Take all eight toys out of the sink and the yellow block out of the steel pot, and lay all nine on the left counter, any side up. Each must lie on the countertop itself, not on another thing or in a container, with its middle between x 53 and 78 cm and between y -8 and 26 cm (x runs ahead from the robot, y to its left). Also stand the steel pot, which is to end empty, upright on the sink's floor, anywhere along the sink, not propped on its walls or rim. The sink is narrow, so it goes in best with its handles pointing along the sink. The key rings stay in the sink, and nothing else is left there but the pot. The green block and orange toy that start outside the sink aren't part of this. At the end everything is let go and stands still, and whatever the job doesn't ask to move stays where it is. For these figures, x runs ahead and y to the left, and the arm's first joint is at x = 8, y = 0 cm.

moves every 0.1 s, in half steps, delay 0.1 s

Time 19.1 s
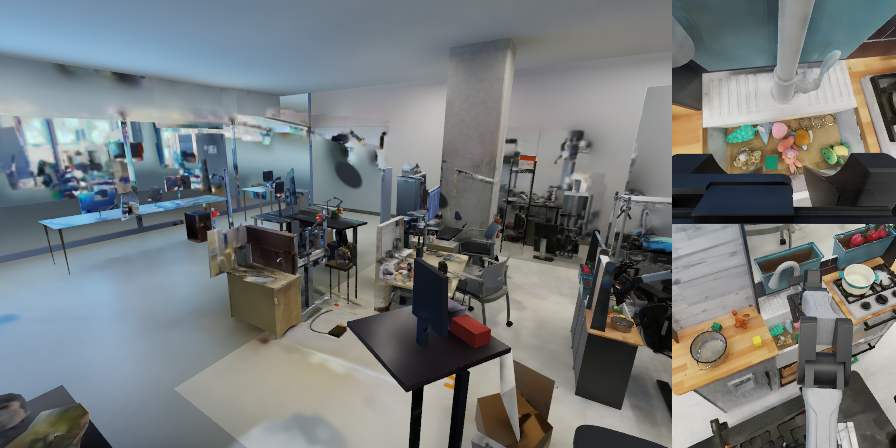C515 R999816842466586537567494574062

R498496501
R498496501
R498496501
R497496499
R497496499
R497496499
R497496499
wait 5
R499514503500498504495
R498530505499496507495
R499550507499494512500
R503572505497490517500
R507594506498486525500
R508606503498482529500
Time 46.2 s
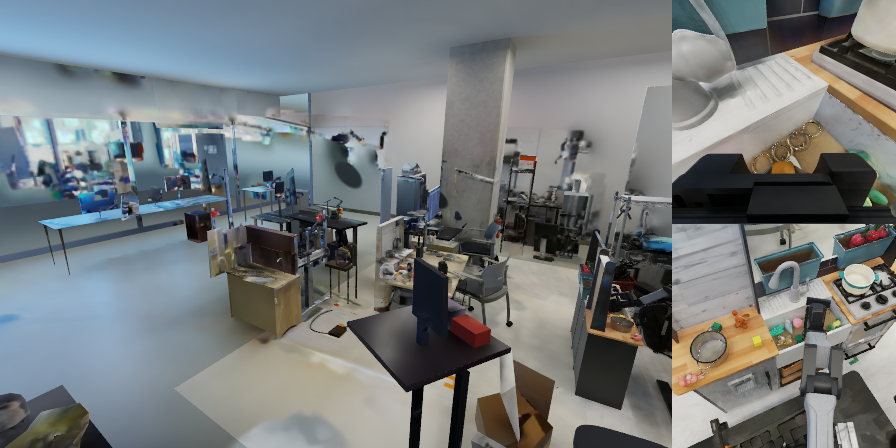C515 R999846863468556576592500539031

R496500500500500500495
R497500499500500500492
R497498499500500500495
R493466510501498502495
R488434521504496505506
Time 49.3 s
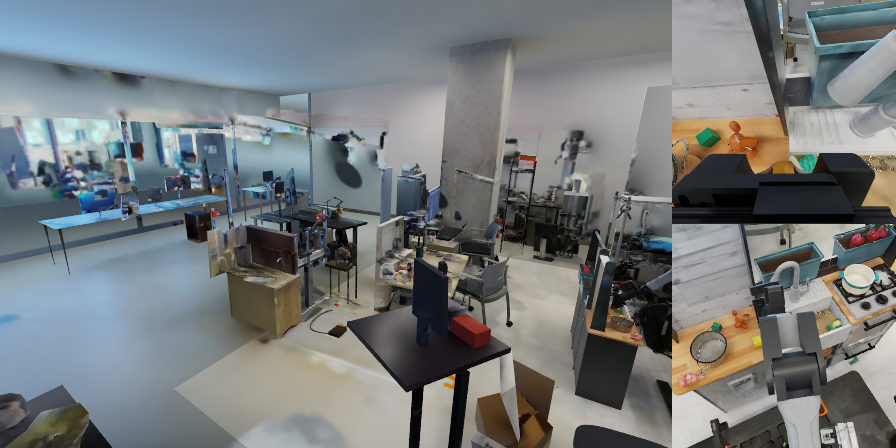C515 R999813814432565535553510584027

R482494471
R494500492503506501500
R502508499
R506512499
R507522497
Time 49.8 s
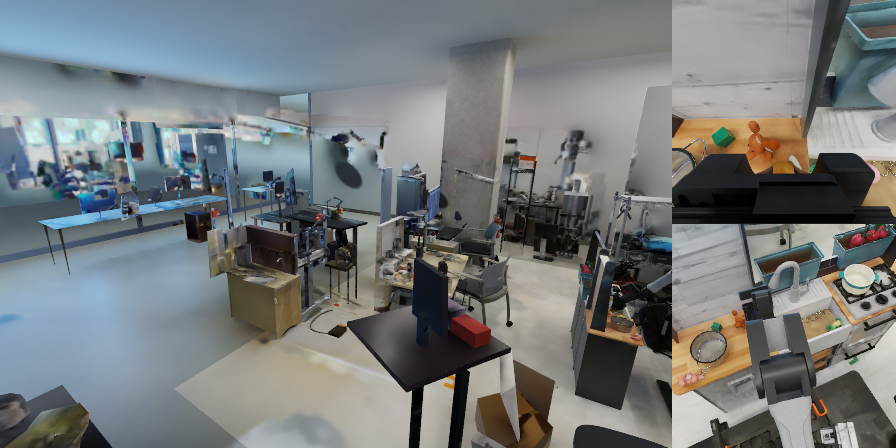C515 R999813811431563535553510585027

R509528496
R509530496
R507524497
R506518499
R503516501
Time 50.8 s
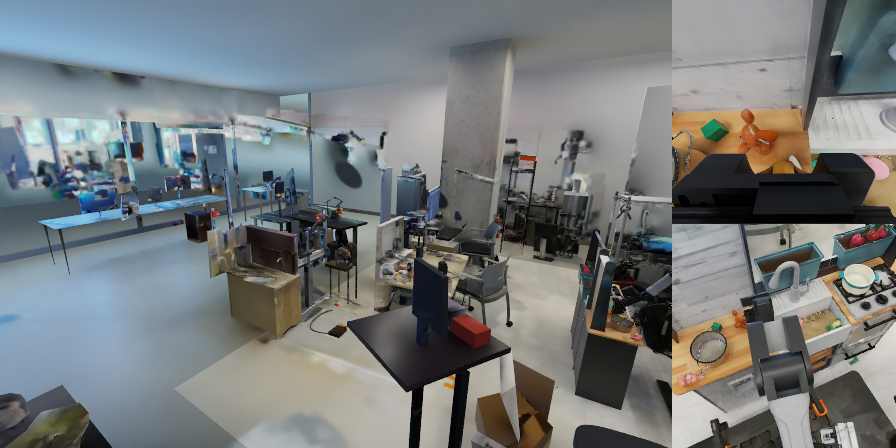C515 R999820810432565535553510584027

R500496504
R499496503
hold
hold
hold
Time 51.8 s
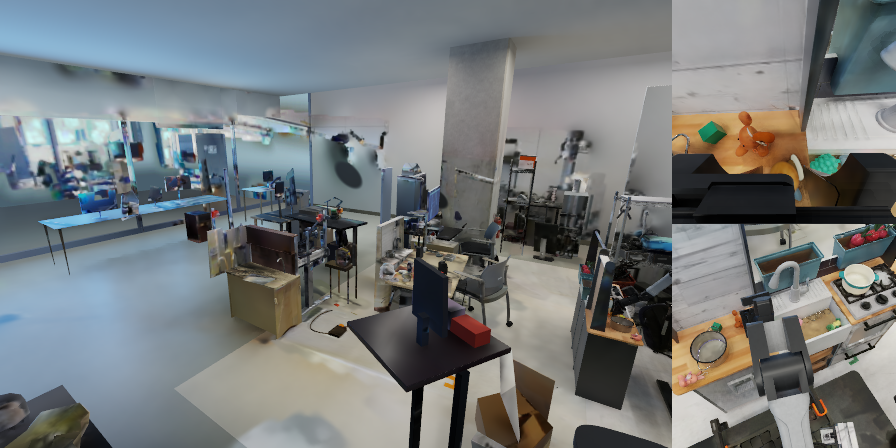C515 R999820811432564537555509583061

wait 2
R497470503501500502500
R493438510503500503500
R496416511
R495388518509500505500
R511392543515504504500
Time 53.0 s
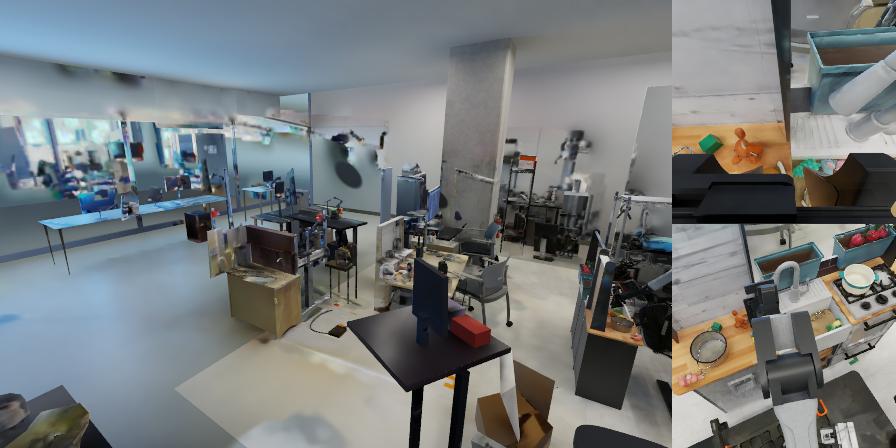C515 R999808820435561545558503581060

R557534548512508488500
R562552540509506485500
R562560540507506486500
R565560545507506486500
R568558552508506488500
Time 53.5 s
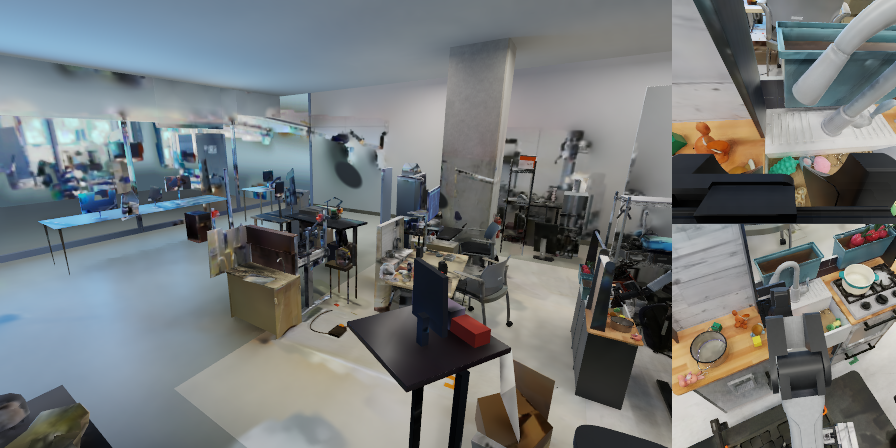C515 R999814827440562551562495579060

R571550558507504490500
R566544558506502493500
R560538554504500494500
R547528540505498496500
R534524531503494497500
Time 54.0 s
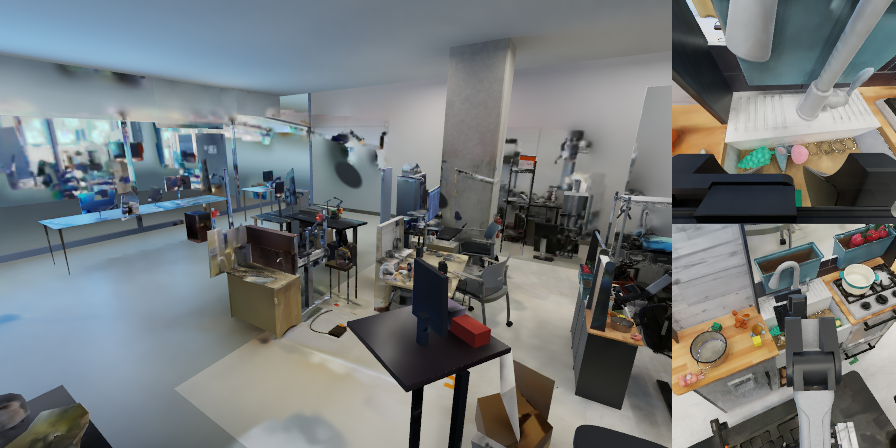C515 R999823837446564555566491575060

R524522524502494499500
R520522524500494500500
R522522519
R520520515
R516520510
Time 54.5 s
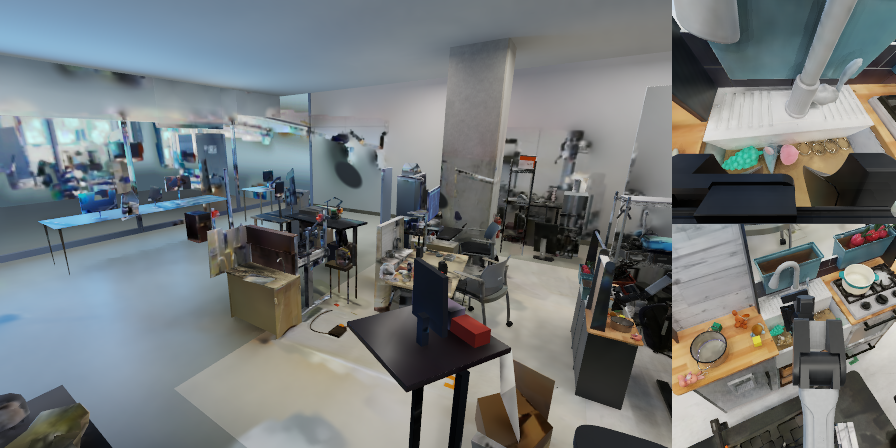C515 R999826842446563556566490575060

R512524508499494498500
R510526507499494498500
R511528506
R511524506
R513518505
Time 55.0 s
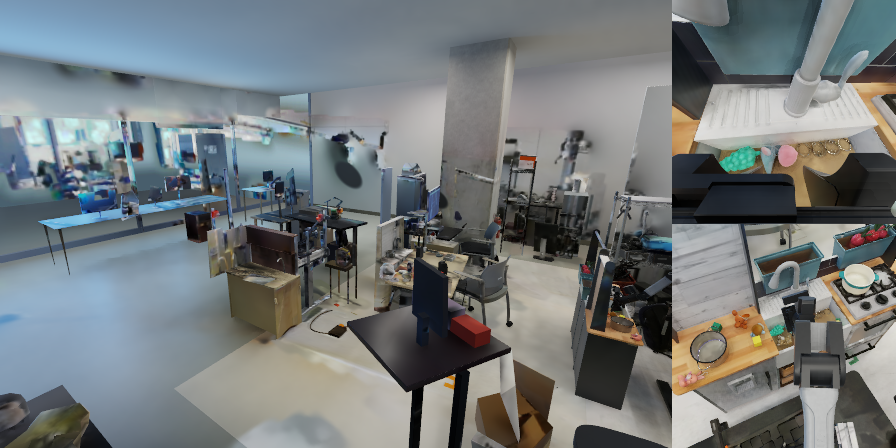C515 R999829843446563556565489575060

R513512505
R513510505
R512510503
R512510503
R512510501
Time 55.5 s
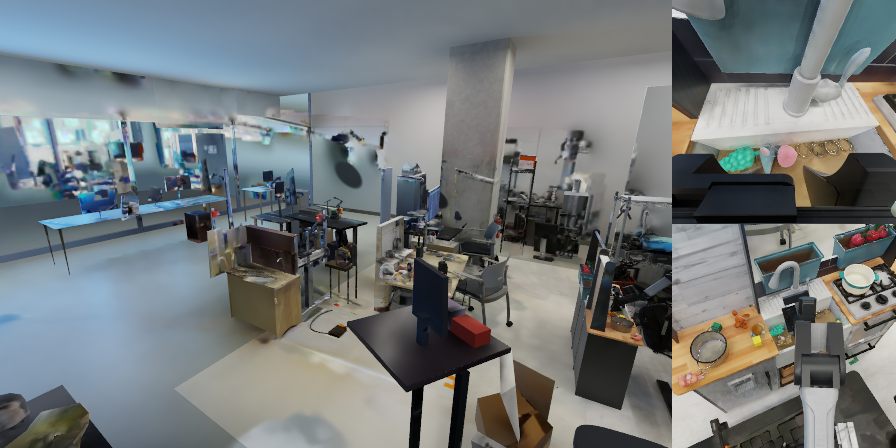C515 R999830844445563555564489576060

R507508501
hold
hold
R497496499
hold
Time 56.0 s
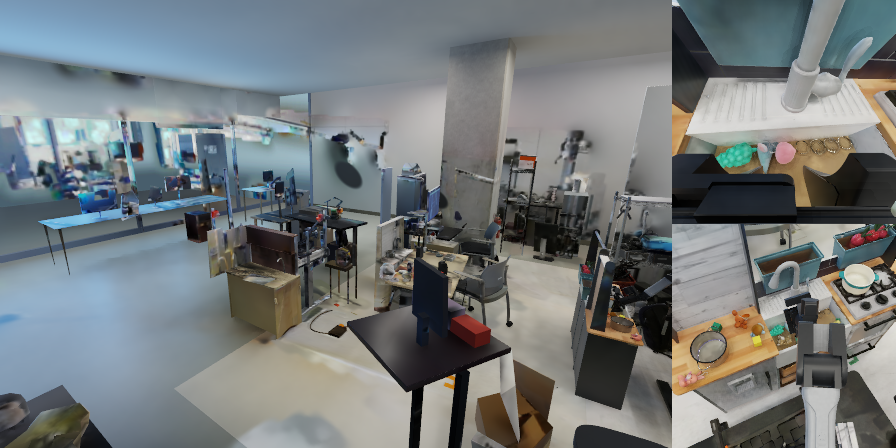C515 R999831844445564554563490577060

hold
R493512503503498503495
R490526507505496506495
R488544512508496507500
R490556511508496507500
R497542508507498506500
R492530512
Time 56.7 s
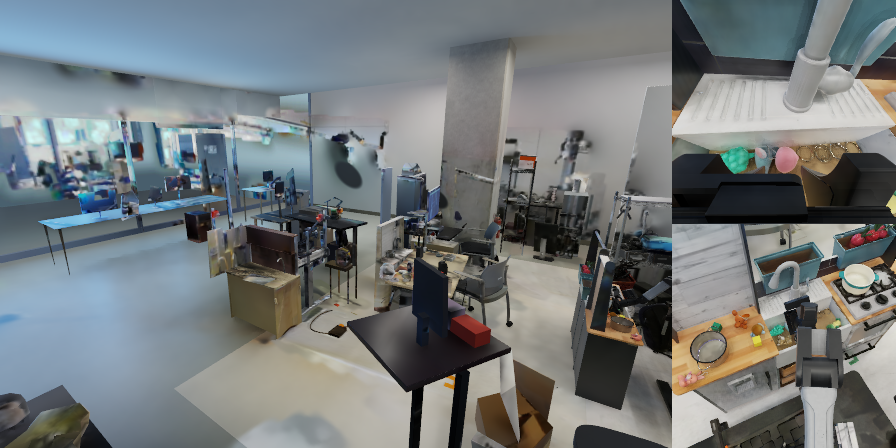C515 R999838846441559556562489577054

R487516524
R483508530
R488512521
R492518512
R494522507
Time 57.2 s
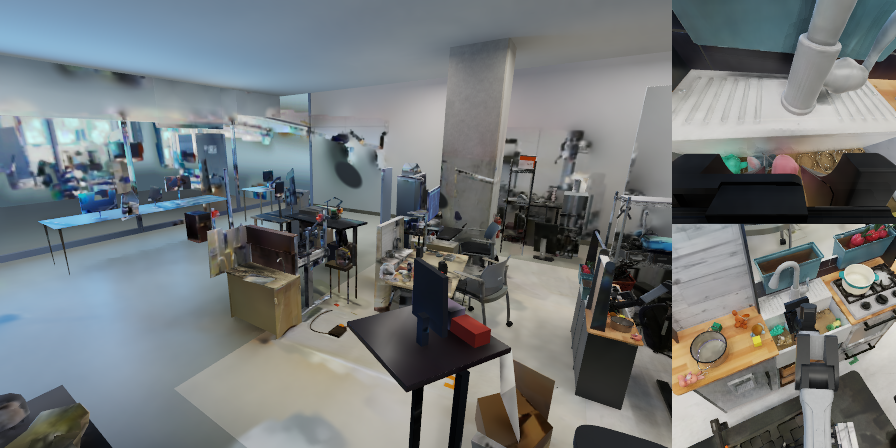C515 R999842850440557557562488577054

R496518502
R495512504
R493510508
R493506510
R495506509
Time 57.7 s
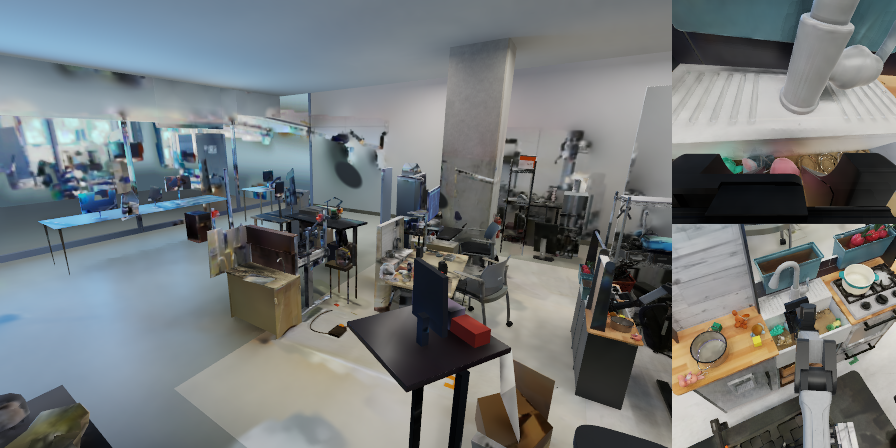C515 R999844852440557557562488577054

R498506505
R499504503
R500504500
R500504500
R499504498
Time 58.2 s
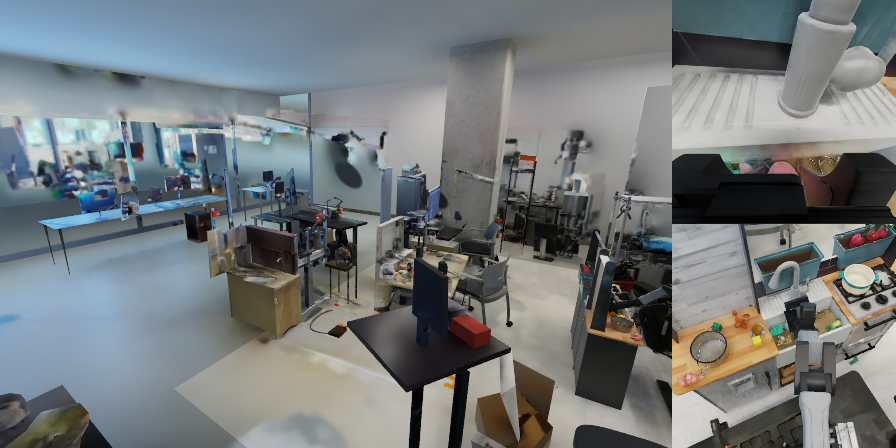C515 R999845852440557557562488577054

R501506497
R501506497
R501504497
hold
hold
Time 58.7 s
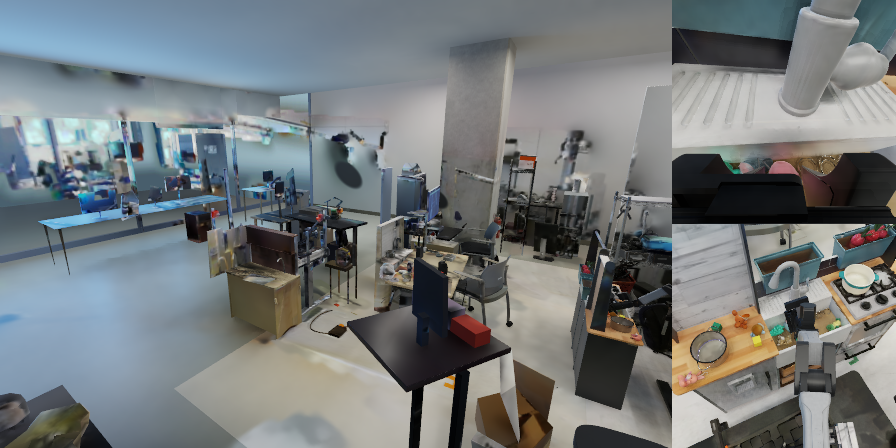C515 R999845852440557557562488577054

R500502500503500501495
R500500500503500501495
R502502499500500500492
R503506497499500498492
R503506497499500498492
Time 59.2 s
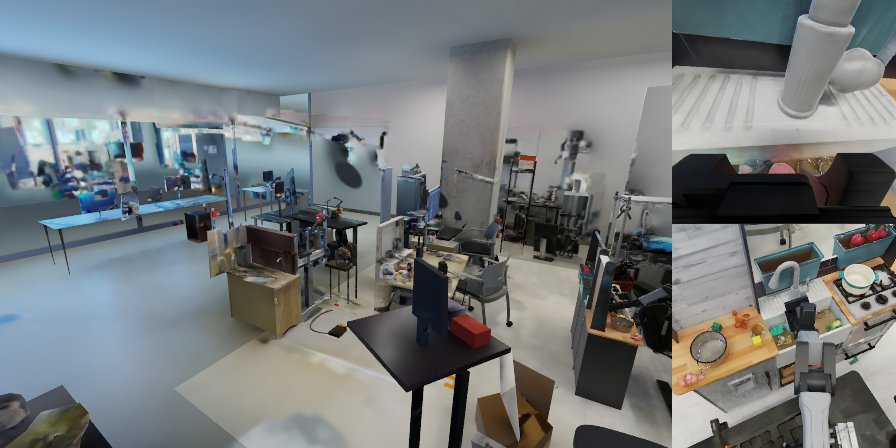C515 R999845853440556557562488577044

R503506497499500498492
R503506497499500498495
R503506497497500499492
R503506497497500499492
R503506497500500500495
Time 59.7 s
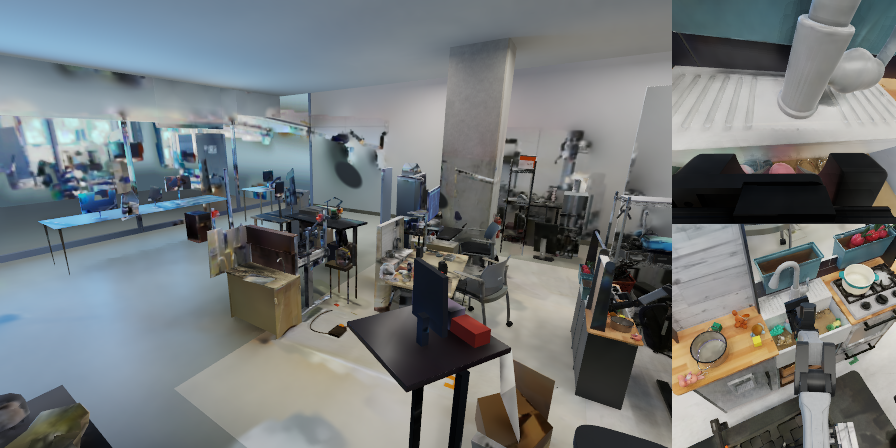C515 R999845853440556557562488577038

R501506497500500500506
R503506497
R503506497
R503506497
R503506497
R503506497
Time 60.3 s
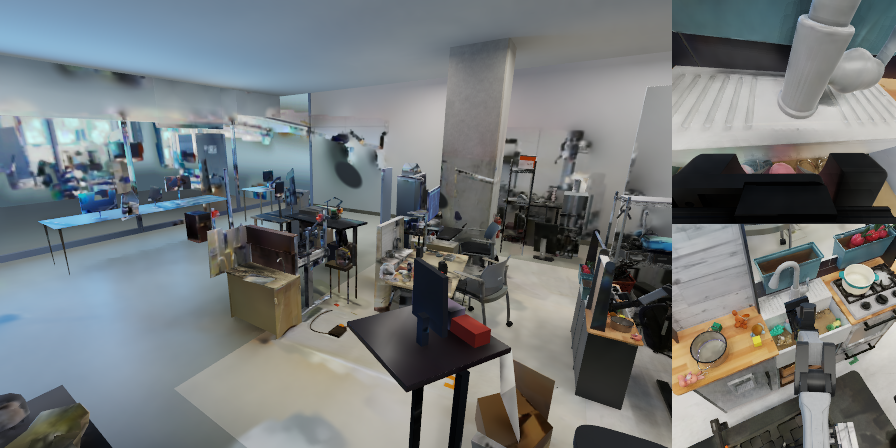C515 R999845853440556557562487577037

R503506497
R503506497
R501504497
R501506497
R501506497
R501504497
R501504497
R501504497
R501504497
R501504497
R501504497
R501504497
R501504497
R501504497
R501504497
R499470503502498499500
R496438506504496500500
R496418495502492499500
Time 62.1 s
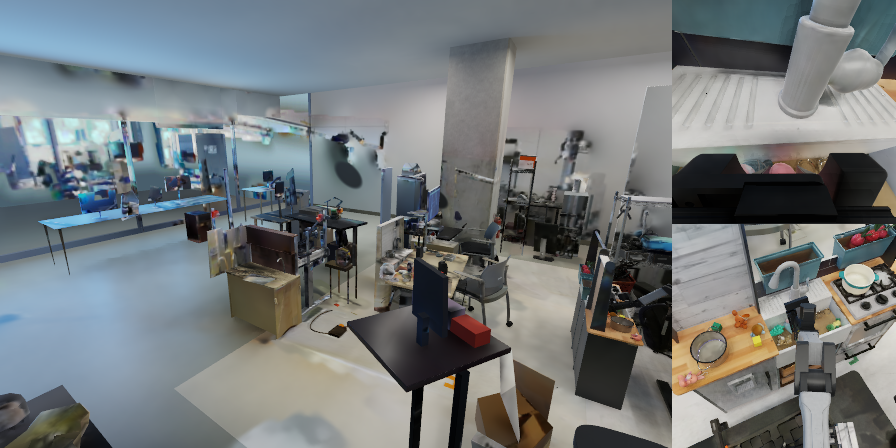C515 R999844852440556557562487578037

R494400492504488498500
R481376478507482497500
R468350469510474498500
R460356494514480502500
R448362526522484510500
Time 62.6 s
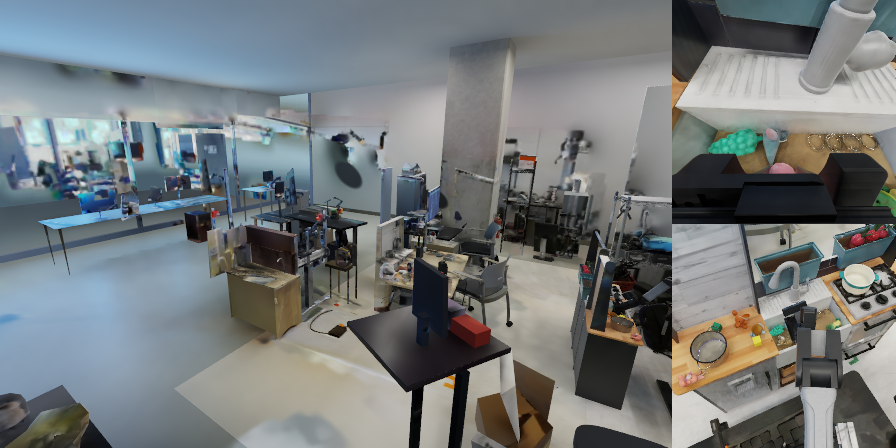C515 R999840838442568545554490584038

R446376545524490513500
R445364505519480507500
R439342468516470501500
R434342482520472504500
R428352520526478512500
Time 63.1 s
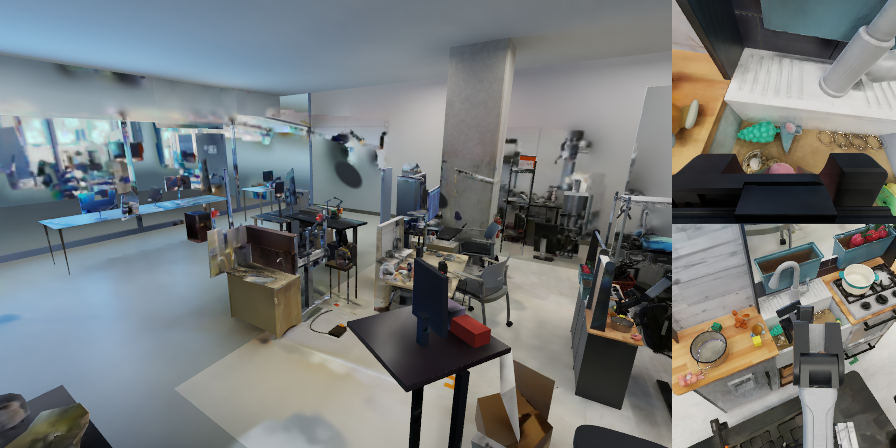C515 R999835831441571538546490588038

R430352506522474510500
R434350466516466501500
R442358483517472503500
R433366511523478511500
R426358501520474511500
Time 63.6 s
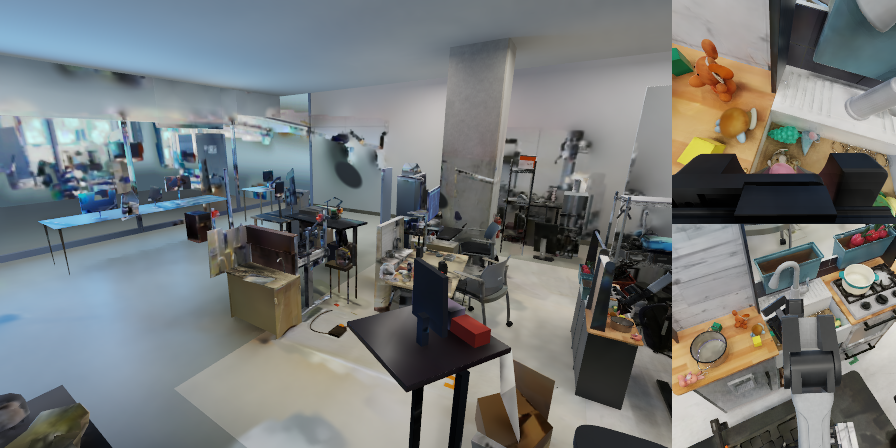C515 R999825821439575528531489595038

R427352470514464502500
R431356488519470507500
R427364514525478517500
R422362498521474512500
R417358468514466502500
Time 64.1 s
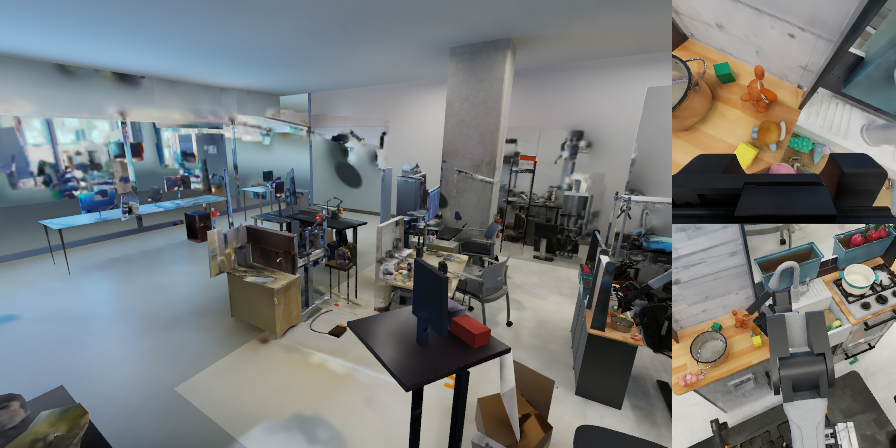C515 R999817812440578517515490598038

R422360488517472508500
R410358524527480521500
R425364548528490527500
R446378551524496524500
R438372528521488517500
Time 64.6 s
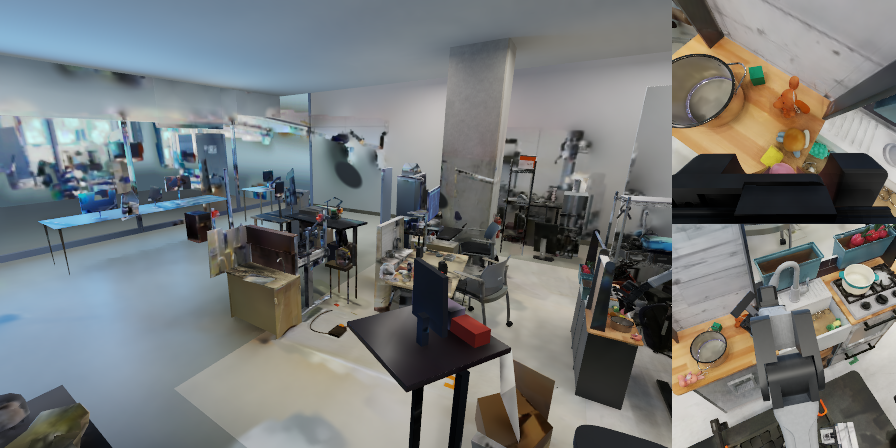C515 R999813803444582506501493600038

R438374528519488518500
R424368511518482516500
R415372486516476510500
R422388483514478511500
R414414476514476511500
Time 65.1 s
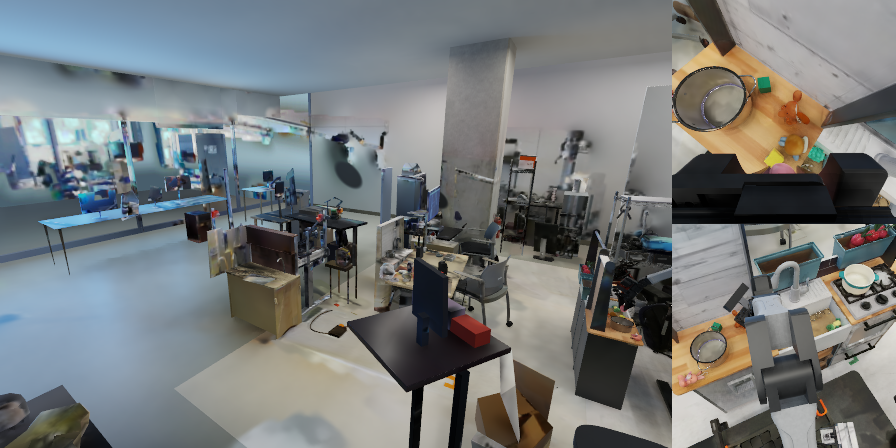C515 R999805801445584502493493600038

R420440469511476506500
R422458465509474505500
R439502473507476501500
R466550478503478497500
R487574486499482494500
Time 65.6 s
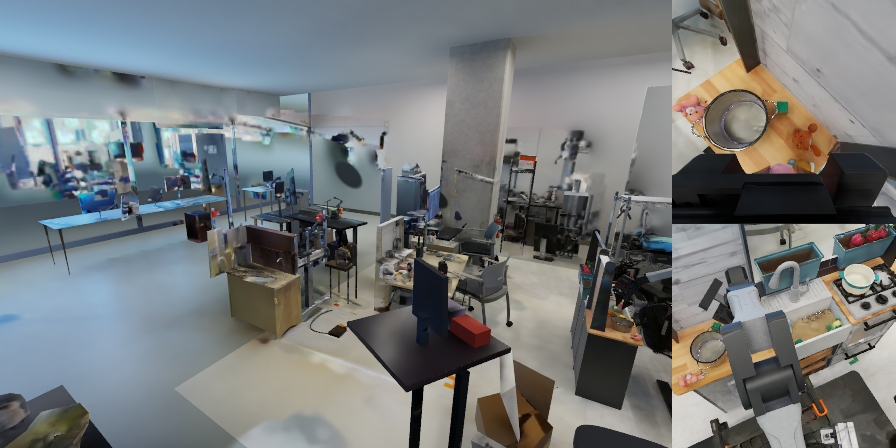C515 R999800793446584496477491597038

R490556493501486497500
R484532503503488503500
R475510507505488506500
R472506511506488508500
R476502509506492508500
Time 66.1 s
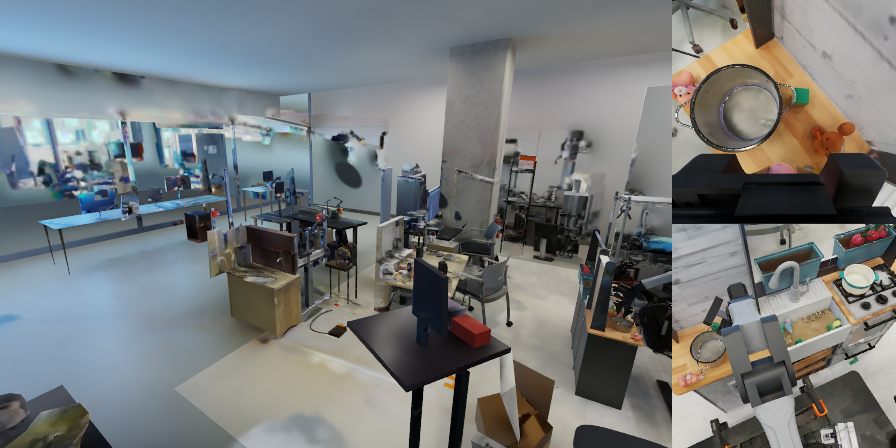C515 R999815790453587489469495595038

R478504506503494507500
R478502506503494507500
R477502506503496507500
R476500509504496509500
R475498512506496508500
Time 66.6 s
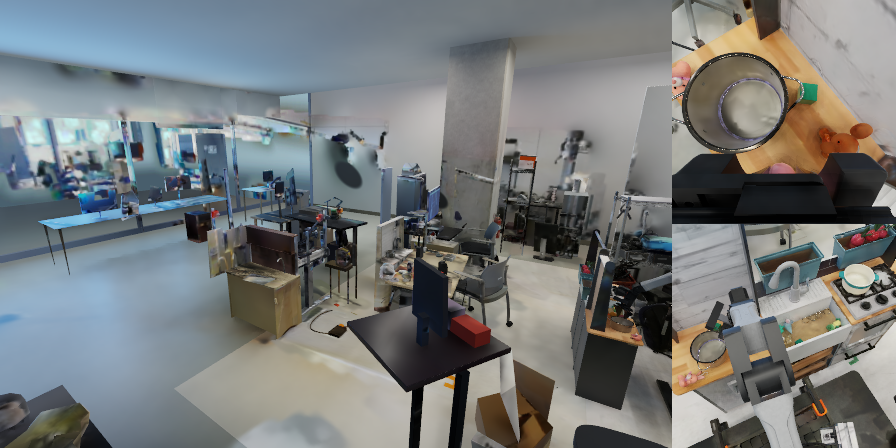C515 R999819789454588487466497594038

R473496513507496510500
R473496513507498510500
R475492512504498509500
R479492507503498507500
R479492507503498507500
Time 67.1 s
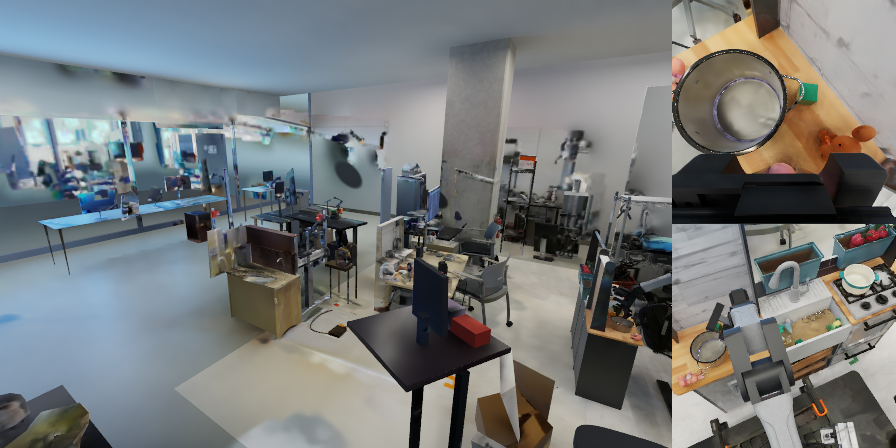C515 R999821790453587487466495594038

R481492507503498505500
R481492507503498505500
R481492507503498505500
R485492505
R488492503
R493494503
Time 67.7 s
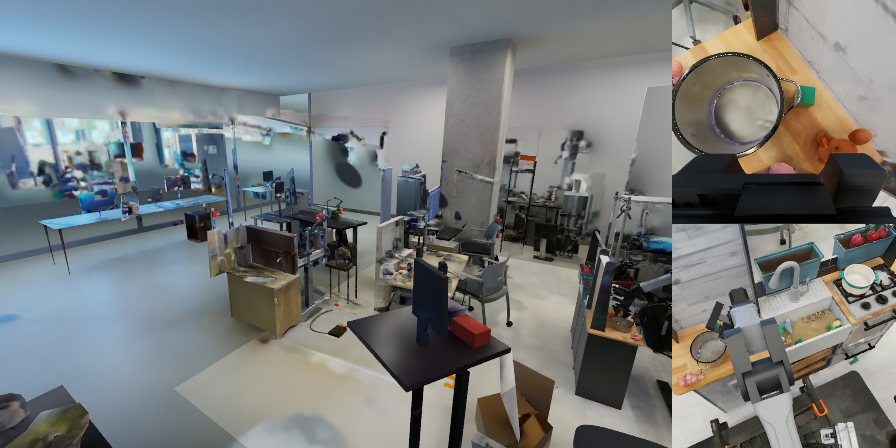C515 R999821791452587488465494594038

R495494503
R495494503
R496494502
R498496501
hold
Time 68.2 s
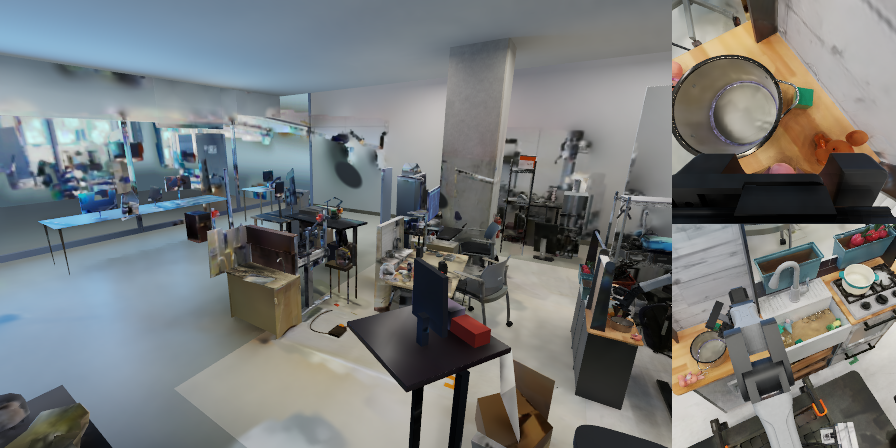C515 R999820791451586488465494594038

hold
R498498501501502502522
R500498500501502502522
R504500498500502500513
R506502495
R508502494
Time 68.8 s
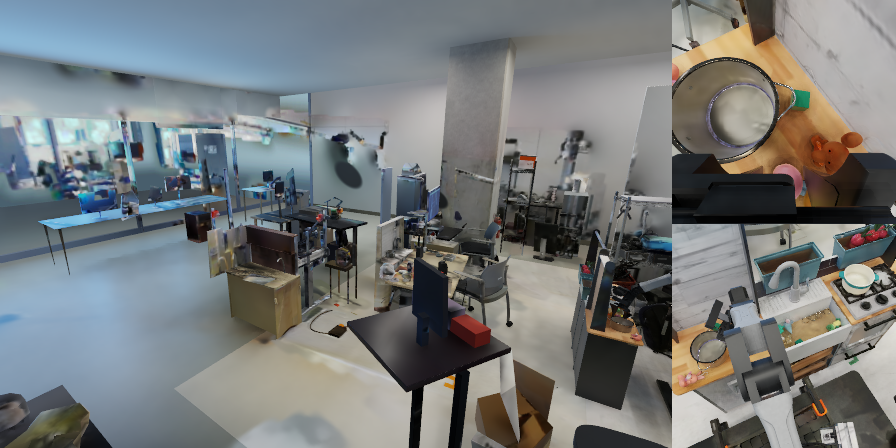C515 R999820792450586489465492593060

R507500497
R504498498
R492460506500504504500
R485428511500506509500
R487406510497514512500
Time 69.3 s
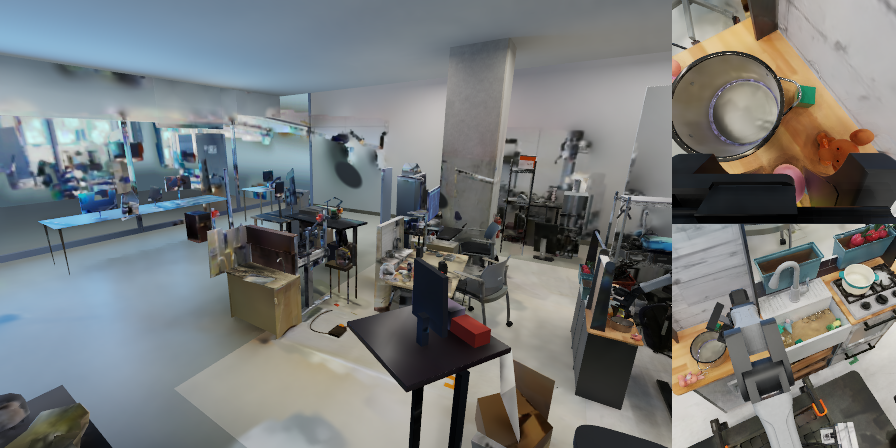C515 R999821790451586488466494594060

R489386509494520516500
R506388523490532518500
R525400541487540519500
R550436556480546518500
R563466566477548517500
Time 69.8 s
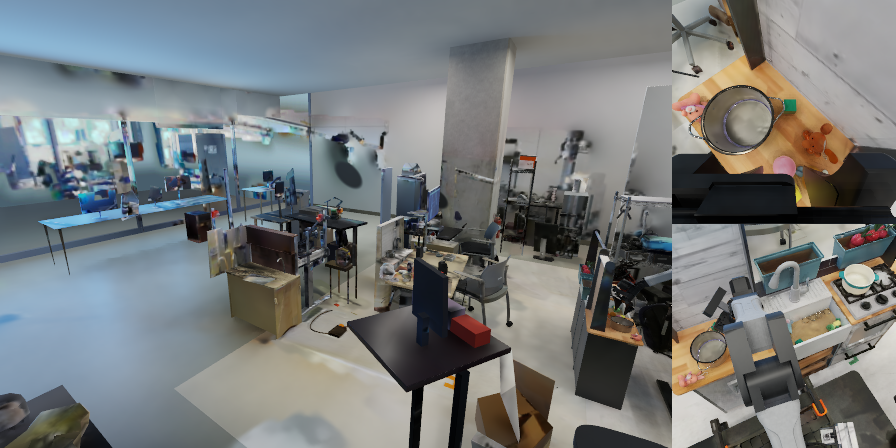C515 R999804794441580493484497599060

R563488561476548515500
R559496552474546516500
R549494548475544518500
R543490551477544522500
R542490553479544521500
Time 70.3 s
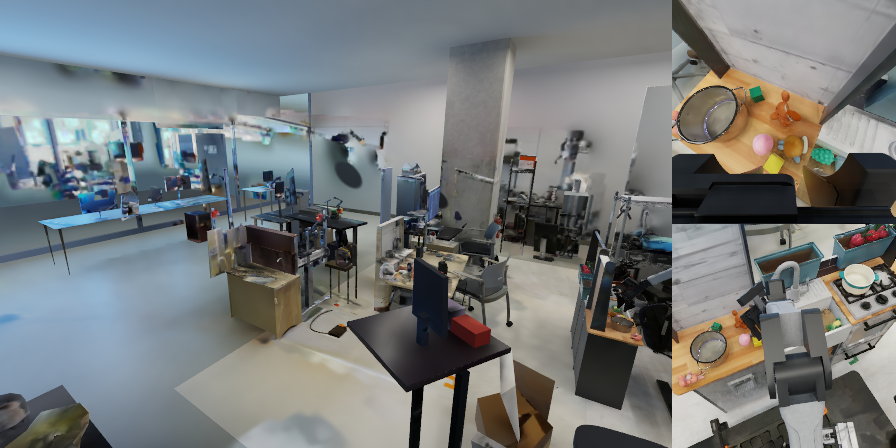C515 R999808805434575502512509599060

R547498553476546520500
R546510552475546518500
R547524549473544517500
R550548543469544514500
R552574538464542512500
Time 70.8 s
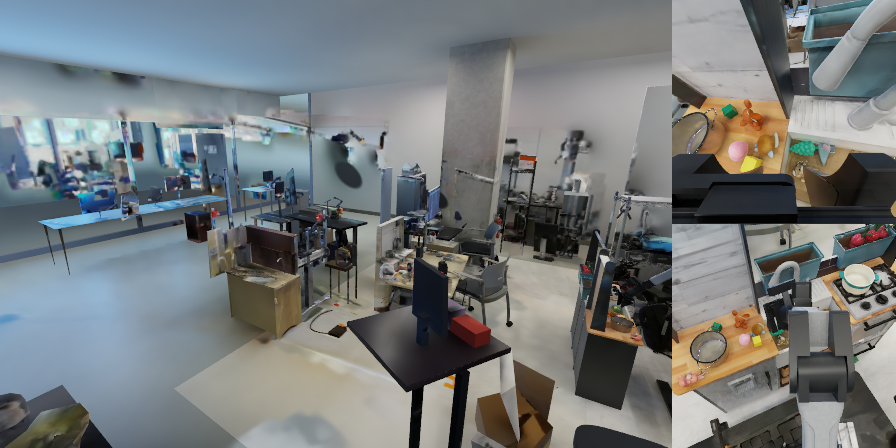C515 R999807819426565517539521590060

R541576517468532506500
R520580515472528506500
R496564524482526508500
R487558530484526509500
R495542522487520506500
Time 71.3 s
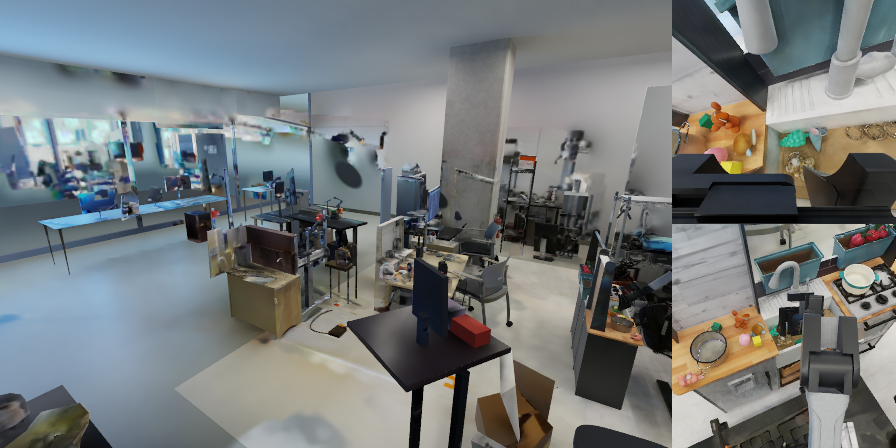C515 R999821823426564522555538575060

R493538519489518505500
R488534521493516503500
R483534521495516503500
R485534516496514502500
R491530513497512499500
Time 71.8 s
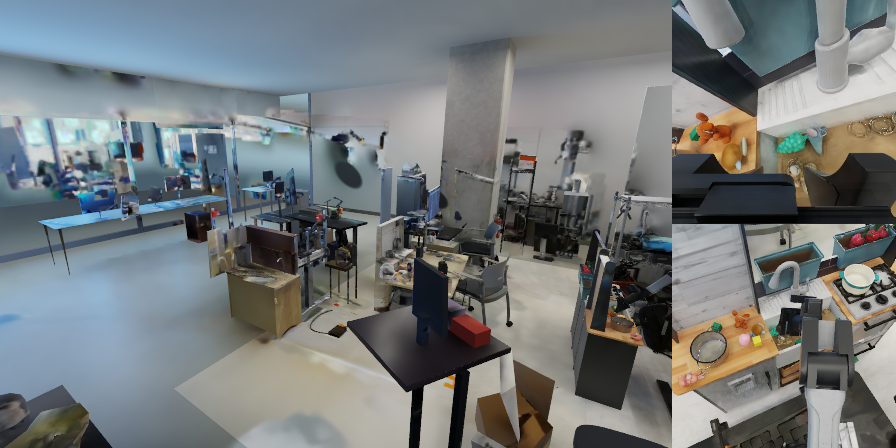C515 R999825825426562524559543568060

R492530510497510499500
R487528510499508498500
R484528508
R483530506
R485526505
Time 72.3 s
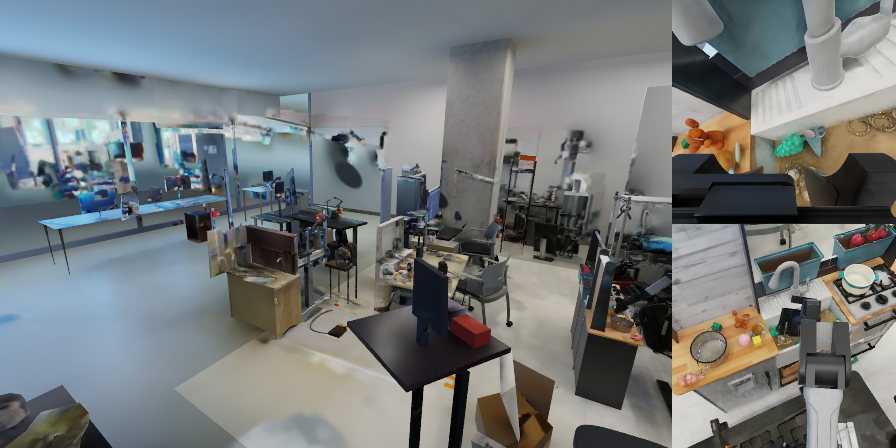C515 R999828826427563526562545565060

R490522507
R494518507
R497516508
R496518506
R496518506
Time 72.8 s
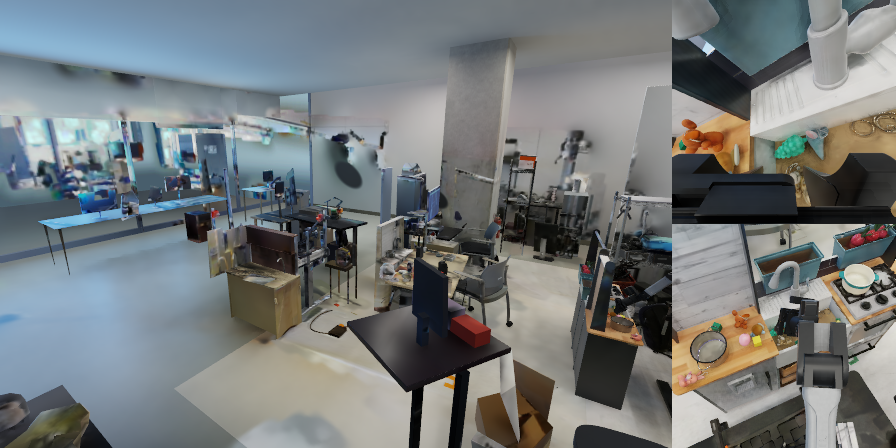C515 R999829826427563527562545565060

R497516503
R498510501
hold
hold
hold
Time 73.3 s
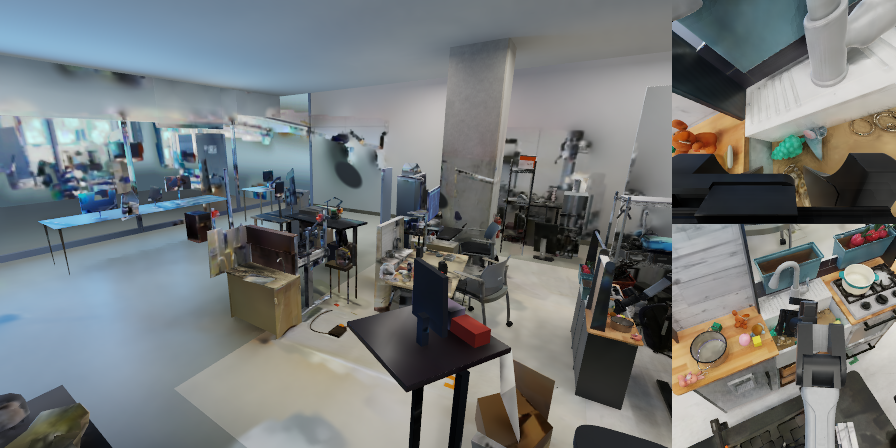C515 R999831827428563528563544564060

hold
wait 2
R494512501502500504495
R488526503504502505495
R484540503507504510500
R483548501508506514500
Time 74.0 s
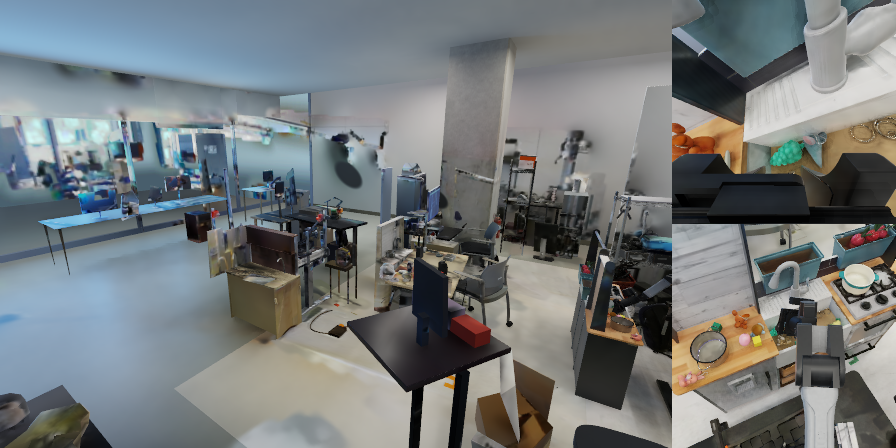C515 R999833829426560531562543566053

R482550504506508513500
R485546505502506508500
R486532508500504504500
R483516512
R483510512
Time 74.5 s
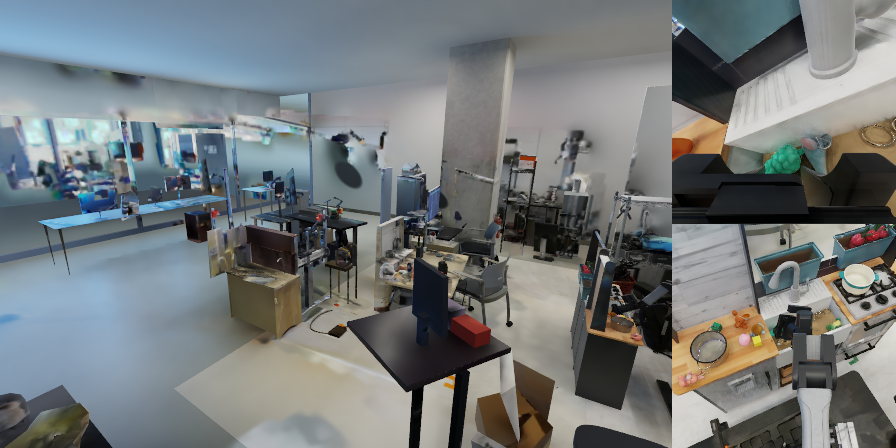C515 R999842830423553536561544566054

R487516506
R495516498
R494514496
R491512500
R489510501
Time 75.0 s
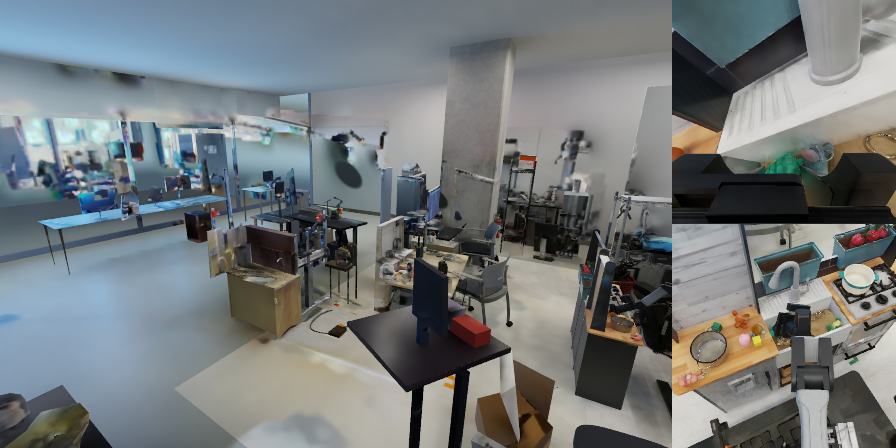C515 R999843832423552537561544566054

R490506502
R492506502498500501500
R496506502
R499506498
R503506497
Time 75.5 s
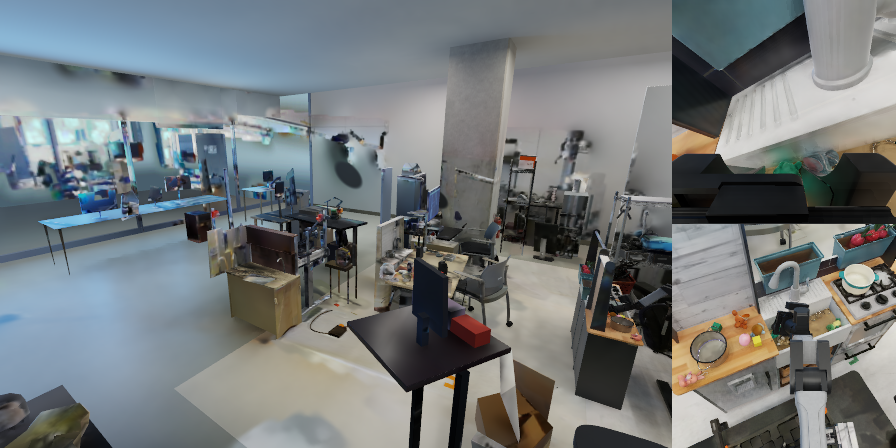C515 R999844833422551537561544566054

R503506497
R503504497
R503506497
R503504497
R501504497
hold
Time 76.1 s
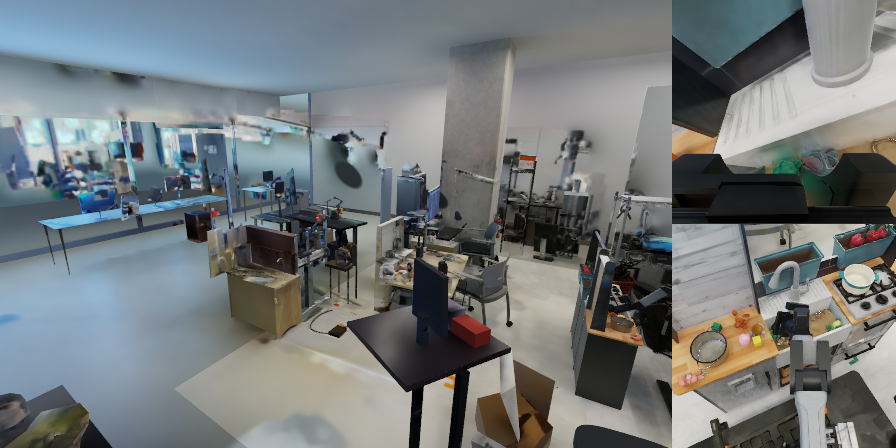C515 R999844833423552537561544566054

R502502499500500500495
R503500501500502500495
R501500502500502500492
R501502502500502500492
R501500502500500500492
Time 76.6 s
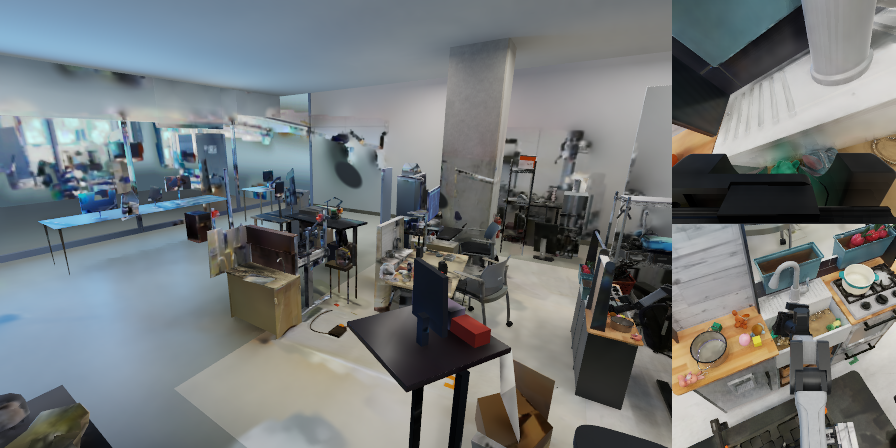C515 R999845833423552537561545565044

R501502502500500500492
R501500502500500500495
R501500502500500500495
R501500502502500499506
hold
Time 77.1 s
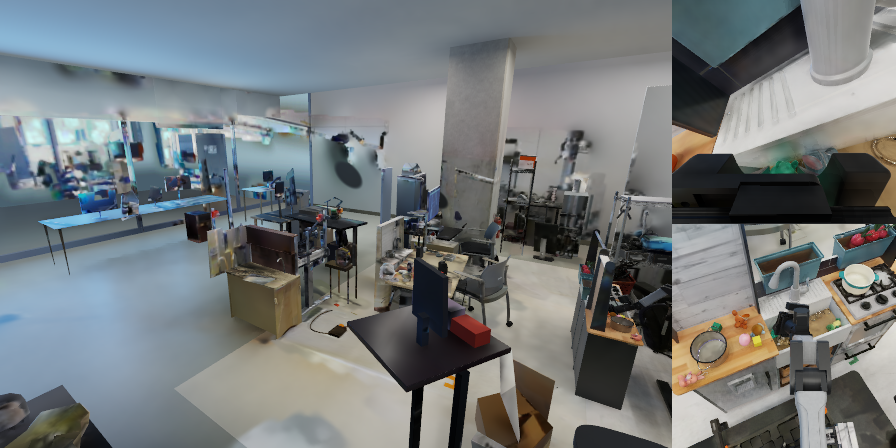C515 R999845833423552537561545565040

R500470509503500501500
R499438516506500504500
R505416515506500504500
R508396514505500502500
R506362513507498506500
R507334515510496507500
R501358517510494508500
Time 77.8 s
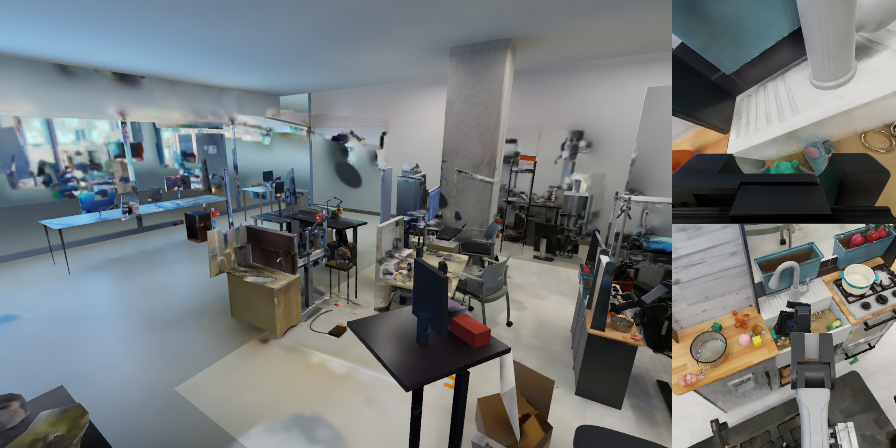C515 R999835831425555537564544563040

R506348517510494508500
R521346508507496506500
R535336499505496506500
R533318505510498508500
R521352508511496510500
